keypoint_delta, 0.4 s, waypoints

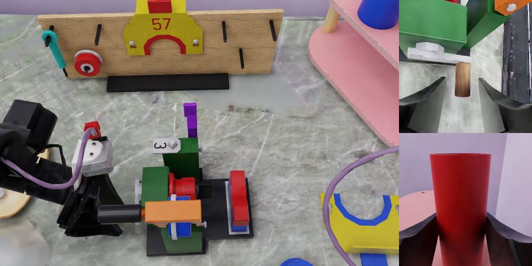R 456 282 438, 1 -45 89, 100 -1 -1, 57. L -140 605 201, 87 48 -13, 5 -34 -94, 46. Camera 706, -1 86 51, 100 1 0

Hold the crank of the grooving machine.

R500501500511499499486499500 L499500500499512536503486464
